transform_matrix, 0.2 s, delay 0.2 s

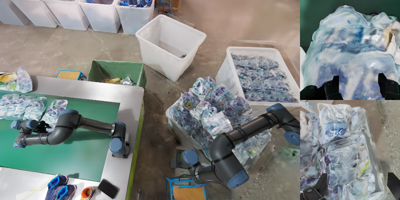R 202 -873 490, 15 -21 -97, -82 -58 0, 88. L 75 1028 66, 14 -31 -94, -91 -41 0, 55. Camera -172 -1 1428, 47 7 -88, 14 -99 0
right matrix: 0.556 -0.818 0.148 0.202 -0.791 -0.576 -0.207 -0.873 0.254 -0.002 -0.967 0.490; gripper: 0.088
left matrix: 0.382 -0.914 0.139 0.075 -0.858 -0.406 -0.314 1.028 0.343 0.001 -0.939 0.066; gripper: 0.055

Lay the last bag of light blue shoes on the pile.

right matrix: 0.557 -0.817 0.149 0.202 -0.791 -0.576 -0.207 -0.873 0.255 -0.002 -0.967 0.490
left matrix: 0.382 -0.914 0.139 0.079 -0.858 -0.406 -0.314 1.021 0.343 0.000 -0.939 0.047; gripper: 0.051
